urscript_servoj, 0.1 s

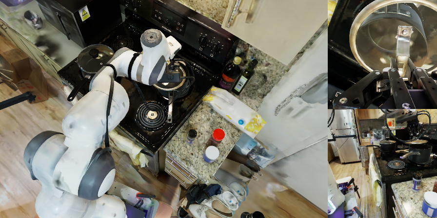R joints 10 1 -12 -114 -2 138 -19, 657 -21 196, 38 -4 -93, -31 94 -17, 18. Camera 76 -239 1007, 42 17 -89, 39 -92 1
servoj([0.1749, 0.0237, -0.2015, -1.9856, -0.0289, 2.4044, -0.3346])
rq_move(202)

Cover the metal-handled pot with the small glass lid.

servoj([0.1414, 0.1490, -0.2010, -1.8020, 0.0860, 2.3894, -0.4861])
rq_move(255)
